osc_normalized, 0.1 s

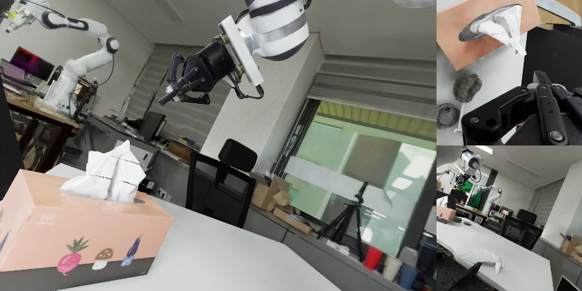R 506 464 326, -7 41 -91, -13 90 42, 0. Camera 43 465 261, 95 -31 7, -30 -85 44

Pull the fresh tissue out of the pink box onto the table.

[-0.001, 0.003, -0.010, 0.000, 0.000, 0.000, 0.09]
